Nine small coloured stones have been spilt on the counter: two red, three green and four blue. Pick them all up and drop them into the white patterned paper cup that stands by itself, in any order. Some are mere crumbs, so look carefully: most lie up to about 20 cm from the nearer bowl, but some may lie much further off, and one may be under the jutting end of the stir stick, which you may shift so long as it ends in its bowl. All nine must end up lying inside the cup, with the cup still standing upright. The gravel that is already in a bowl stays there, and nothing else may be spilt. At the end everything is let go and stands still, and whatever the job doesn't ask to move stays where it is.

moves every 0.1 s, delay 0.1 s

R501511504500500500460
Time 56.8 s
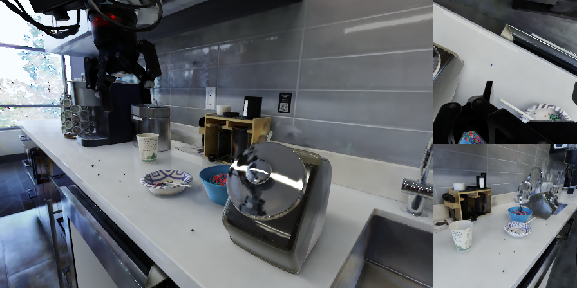C513 R458511354515598485407519532088e377442267

R502521507501499501460
R504535511502498502460
R505544513503497503460
R506549514504496504460
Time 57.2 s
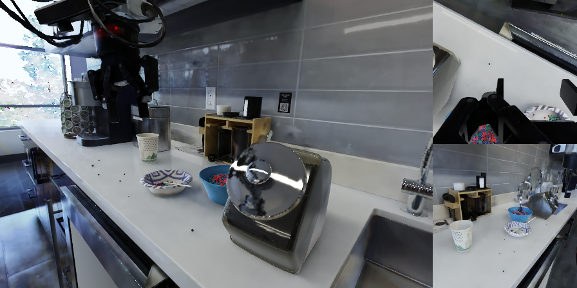C513 R459517355515598485407519531061e378440268

R505540511503496504470
R509538510504495505479
R513538509504494505489
R517542508505493505500
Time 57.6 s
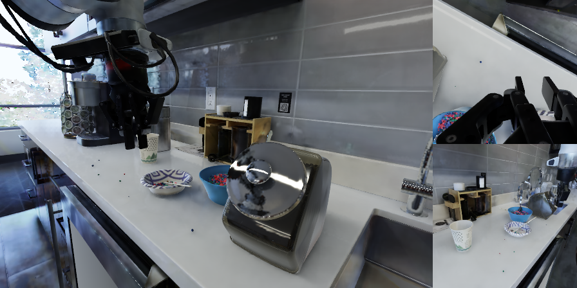C513 R460528358512599488406515530028e381438272

R514534506503495504500
R520532501503495503500
R527530498503494503500
R533532495504493503500
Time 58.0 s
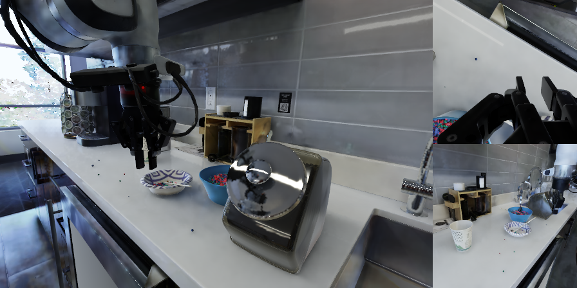C513 R465540359507599492404508526026e388434278

R529527494503494503500
R531527491502495503500
R535527490502494503500
R539527489503494502500
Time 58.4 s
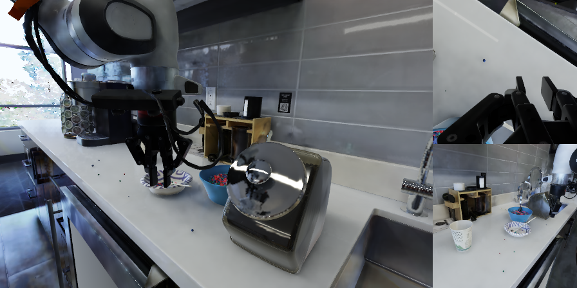C513 R471548357503600496403504522026e394431282

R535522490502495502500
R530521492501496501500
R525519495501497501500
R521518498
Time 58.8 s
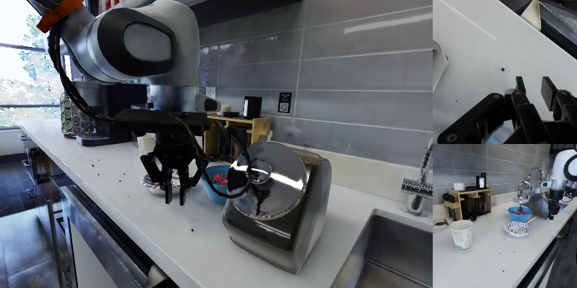C513 R480555353500600498402501518026e401429288

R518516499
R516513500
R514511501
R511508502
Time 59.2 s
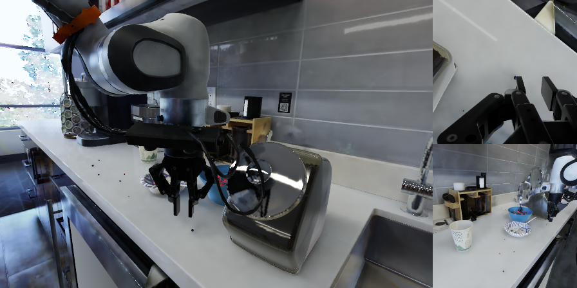C513 R484561351500600498401500517026e406429294

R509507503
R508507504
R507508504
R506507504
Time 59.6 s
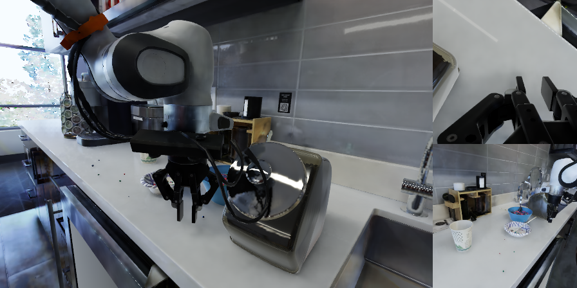C513 R486563351500600498401500517026e408428297

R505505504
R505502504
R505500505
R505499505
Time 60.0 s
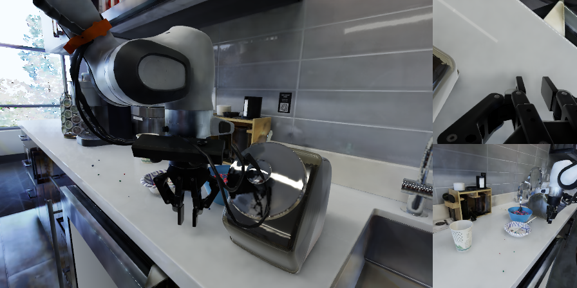C513 R486565351500600497401500517026e409428298

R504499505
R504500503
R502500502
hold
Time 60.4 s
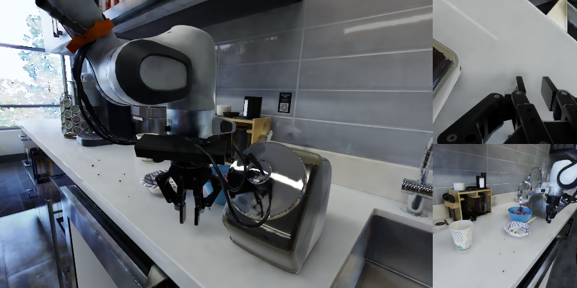C513 R487565352500600499401500516026e410428299

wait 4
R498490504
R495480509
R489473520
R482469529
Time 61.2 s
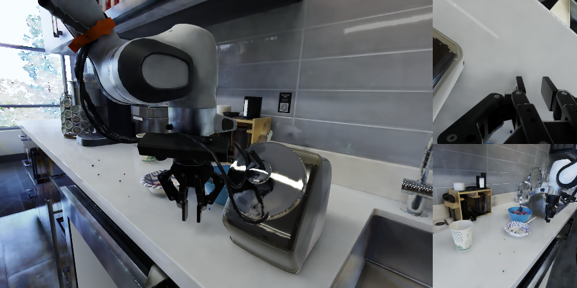C513 R488563353501600500401501515026e410428299

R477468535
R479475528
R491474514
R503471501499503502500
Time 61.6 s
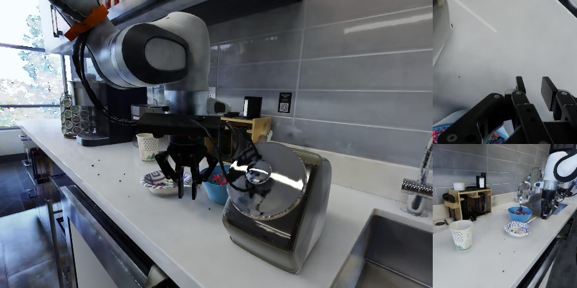C513 R484556364501600500401501513026e408428297

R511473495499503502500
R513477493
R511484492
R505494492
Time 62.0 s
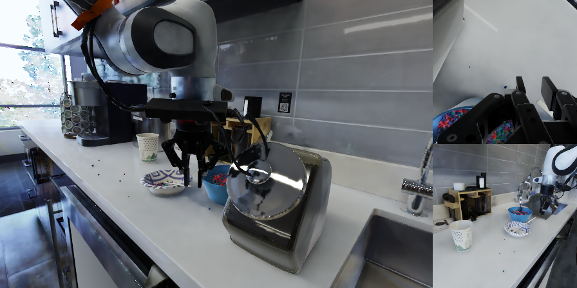C513 R488550365501600501401501515026e407428296

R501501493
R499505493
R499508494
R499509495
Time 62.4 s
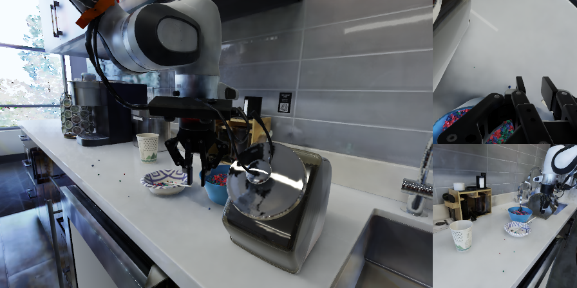C513 R489550364500600501401500515026e408428297

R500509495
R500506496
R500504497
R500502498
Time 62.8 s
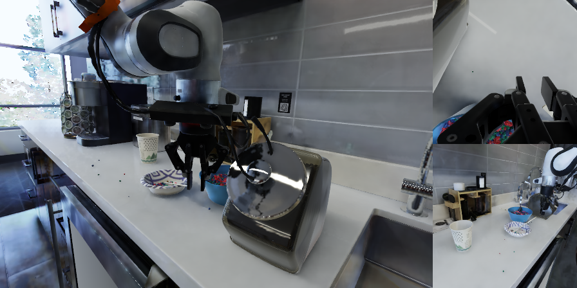C513 R489552363499600500401499515026e409428298

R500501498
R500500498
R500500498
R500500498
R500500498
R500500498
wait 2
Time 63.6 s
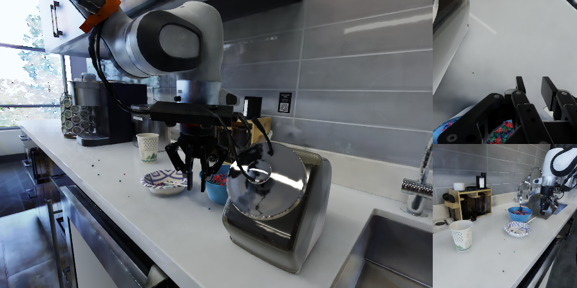C513 R489552363499600500401499516026e409428298

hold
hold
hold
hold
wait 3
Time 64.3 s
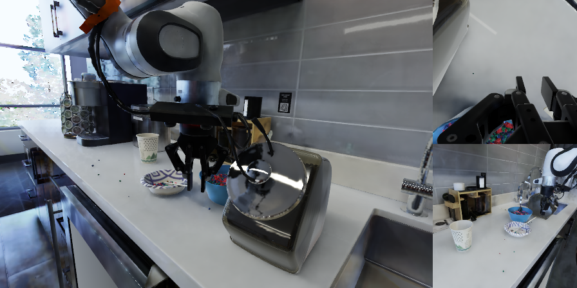C513 R489552363499600500401499516026e409428299

hold
R501494510500508499500
R503488520500517499500
R503489525500524500500
R503491527499528500500
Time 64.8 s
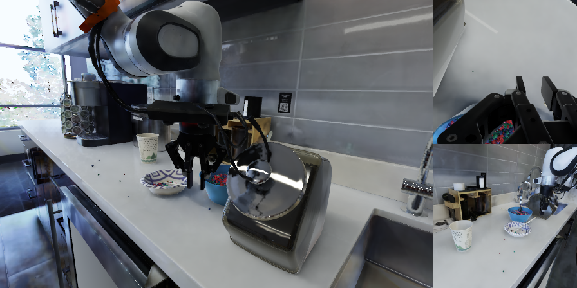C513 R489552364500600500402500520026e409428299

R502496525498529501500
R501501523497530501500
R500504522497530502500
R499507521497530502500
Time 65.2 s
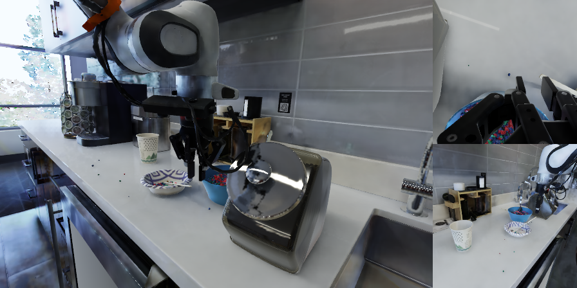C513 R489549373501600502413500548026e409428302

R500512518498530502500
R501516515498530501500
R503513510498522500500
R504514507498517500500
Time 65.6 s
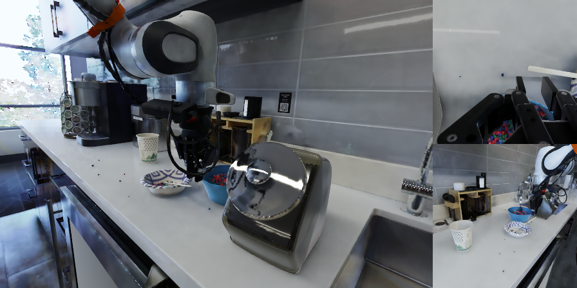C513 R487552377500600501429499570026e411428306

R504513506498512500500
R503513505499510501500
R503513505499509501500
R502513504499508501500
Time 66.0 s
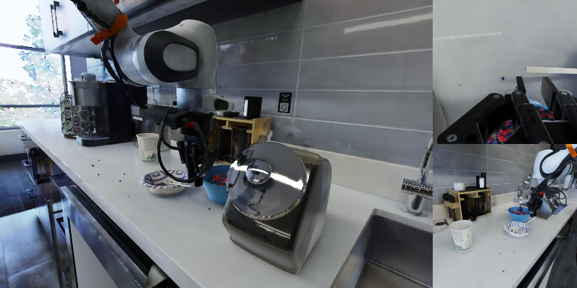C513 R488555378500600501436499577026e412428309

R502513504499508500500
R501513504499508500500
R501510504499507500500
R500508503499505500500
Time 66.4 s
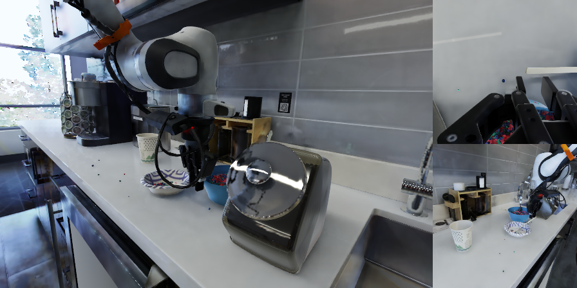C513 R488558379500600501441499581026e414429311

R500505502499504501500
R499503502499503501500
R499503502499503501500
R500503502499503500500
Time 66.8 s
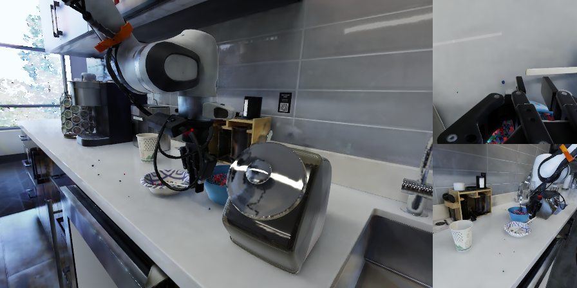C513 R488559379500600501442499582026e414429312

R500502502
R500502502
hold
R502500501
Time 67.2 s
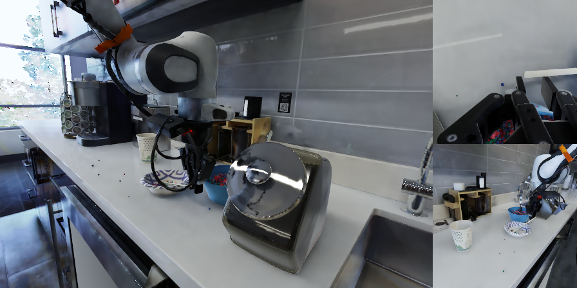C513 R488560379499600500444499583026e414429313

R502499501
R502499501
hold
hold
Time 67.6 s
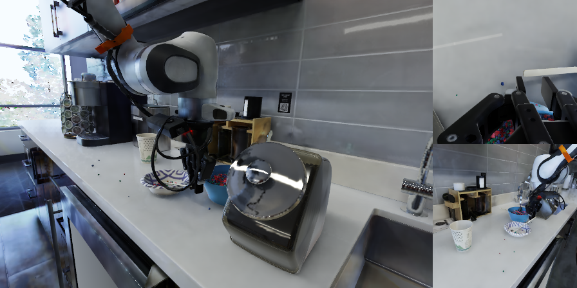C513 R488560379500600500444499583026e414429313

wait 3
R497499497
R493499495
R489499492
R485499489
R482499487
R481497487
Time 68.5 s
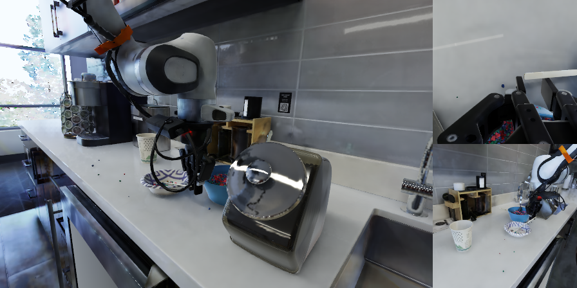C513 R488561379499600500444500583026e415429313

R482496488
R483495489
R484495489
R484495490
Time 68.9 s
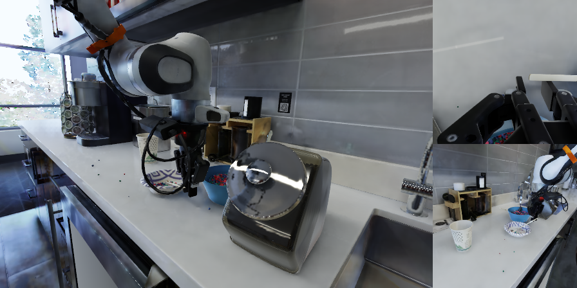C513 R484561377499600499444500583026e413429311

R485496490
R488496492
R490496493
R492496494
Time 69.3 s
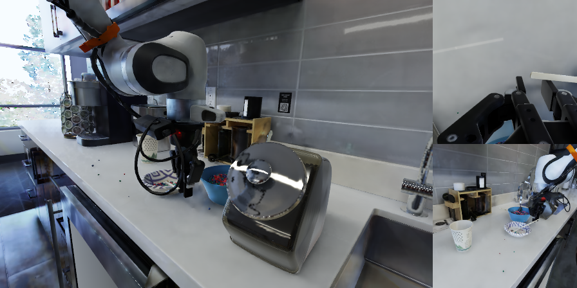C513 R482561375499600499444500583026e412428309

R494496495
R494497495
R494497495
R495497495
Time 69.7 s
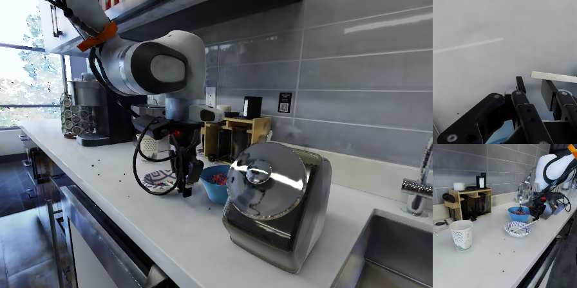C513 R481561375499600499444500583026e411428308

R496497496
R499498497
hold
hold
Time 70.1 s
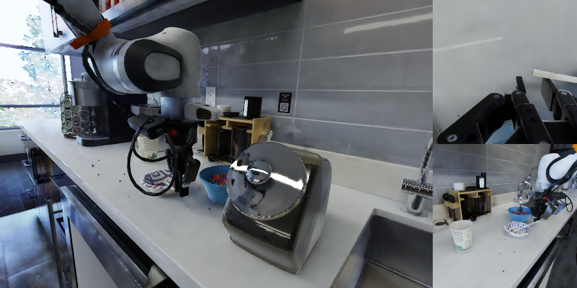C513 R480560374500600500444500583026e409428305

hold
R501501501
R501501501
R501501501
R501501501
R501501501
R501501501
R501501501
R501501501
R501501501
R502501501
R502501501
R502500501
hold
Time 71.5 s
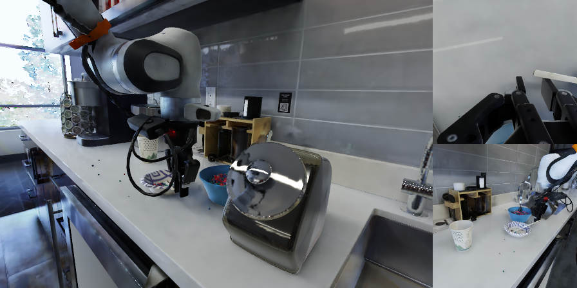C513 R480560374500600500444500583026e409428305

hold
hold
hold
hold
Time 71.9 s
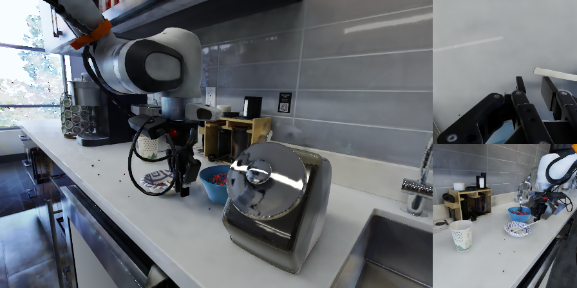C513 R480560374500600500444500583026e410428306

hold
R512503500504495496500
R525506500509490491500
R530509498512485487500
R529511494513483486500
R517508493509487490500
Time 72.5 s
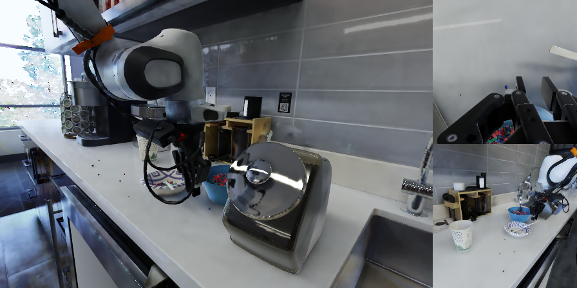C513 R488561376509599509437499578026e411428306

R512507495509487491500
R510506499510488491500
R510506500510488491500
R505506498507491494500
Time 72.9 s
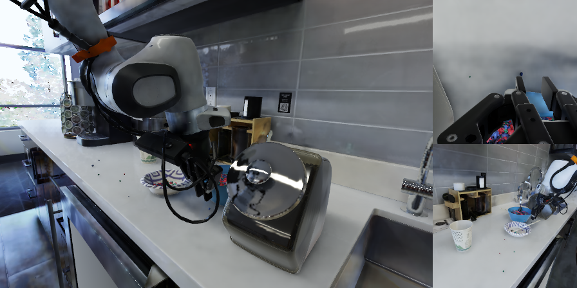C513 R494562375519596520429499570026e413428307

R502507499505493496500
R501507500504494497500
R501508501504495497500
R501509500503495497500
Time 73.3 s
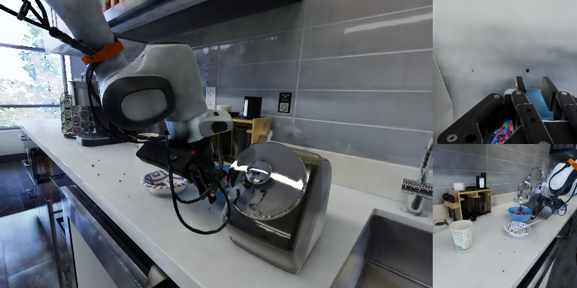C513 R496564375522594526424499566026e415429308

R500510500502496498500
R500510500501497498500
R500507500
R501504500
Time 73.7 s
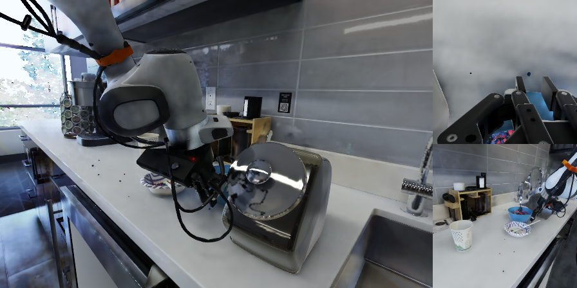C513 R496566375522593529423499564026e417429310

R502501500
R502500499
R502500499
hold
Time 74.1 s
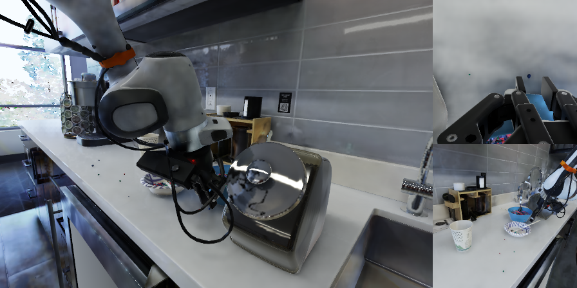C513 R497567376523593529423499563026e418430312

hold
hold
hold
hold
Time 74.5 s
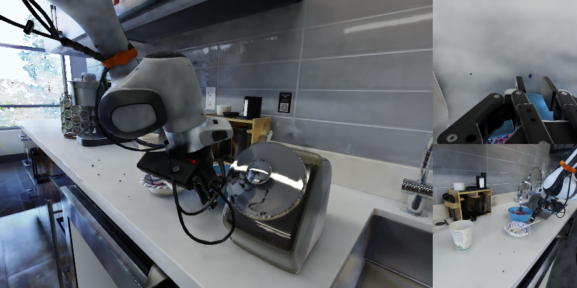C513 R497567375523593529422500563026e418430312

R500502500
R500504500
R501505500
R501506501
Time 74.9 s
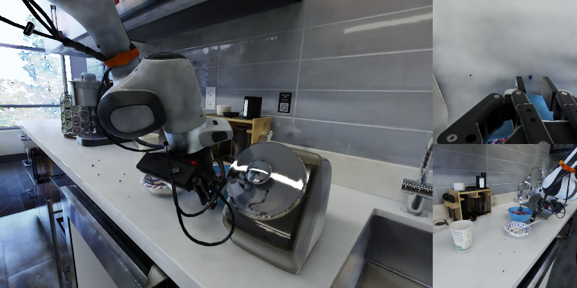C513 R497568375523593530422499563026e418430312

R502506502
R503506502
R503506502
R502506501
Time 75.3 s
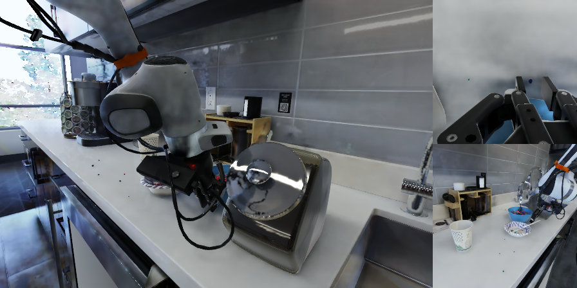C513 R497569376523593530422499563026e418430316

R502506501
R501507501
R500509500
R498511499
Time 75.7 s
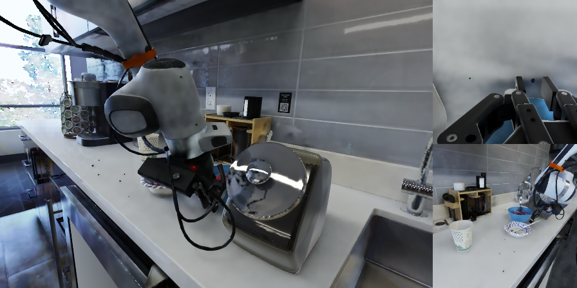C513 R498570376525592530422501563026e418431320

R500500500500500500500
R500500500
hold
hold
R500500500500500500473
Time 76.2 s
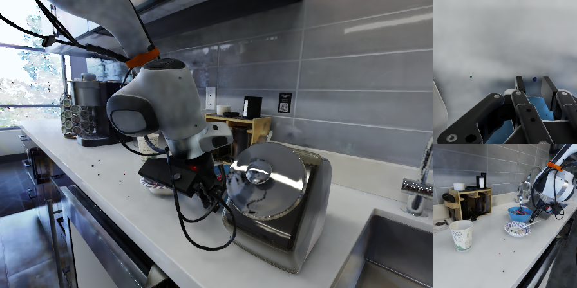C513 R498570376526592530423501563026e417431321

R500500500500500500473
R500501500500500500476
R500501499500500500486
R500501499500500500495
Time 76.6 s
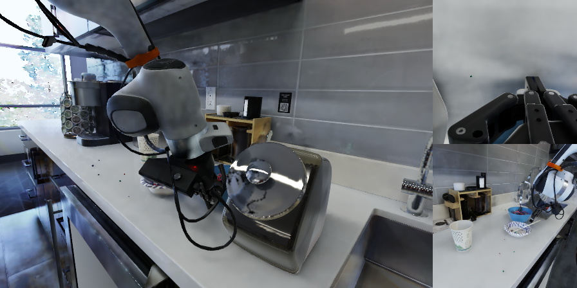C513 R498570376526592530423501563004e417431321

hold
hold
hold
R495489497
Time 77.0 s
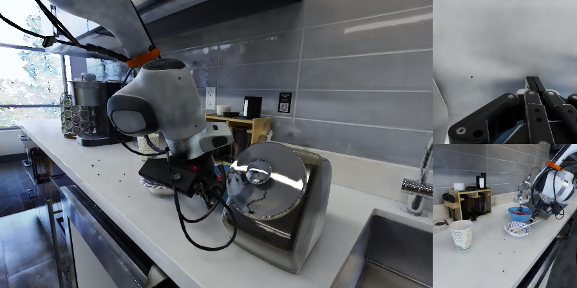C513 R498570376526592530423501563004e417431321

R490477494499500501496
R473459493498501503496e468489424
R455441493499502504496e442489406
R456441493500502503496e441490412
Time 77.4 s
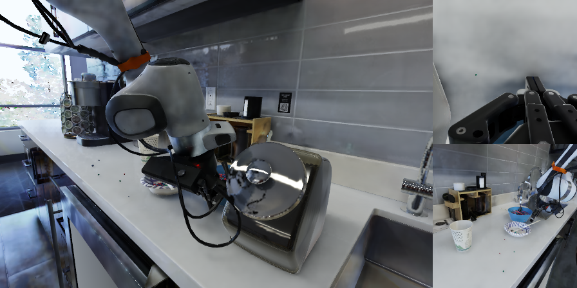C513 R499570375525593527422503562004e418431319

R443432494499502502496e421494410
R453443489499503500496e428497427
R447447489497503500496
R447462492497503501496
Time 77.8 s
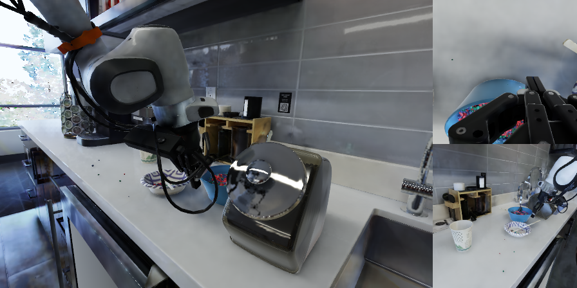C513 R487555379520594527421500561004e405428301

R445471498496503502496
R447476500496503502496
R460483497496503501496
R462485500496503500496
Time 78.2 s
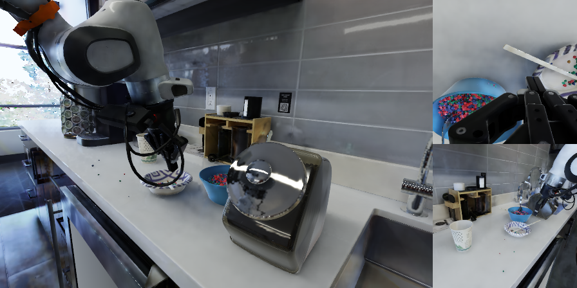C513 R474547381518595525421498561004e393429291

R461486504495503501496
R456485508495503501496
R463487507496503501496
R465486511496503501496
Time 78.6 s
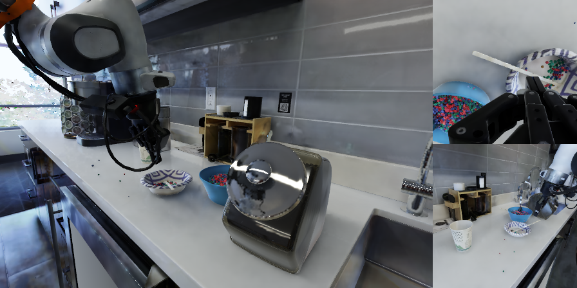C513 R461543385516596522421499561004e387431286

R466486516496503502496
R463485521496503503496
R471488517496503502496
R473490521496504502496
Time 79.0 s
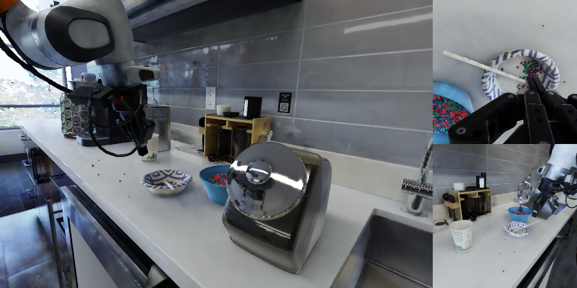C513 R451540391514597520420499561004e385432285

R474493526495504502496
R472494532495504503496
R477497528495504503496
R479498531494504503496
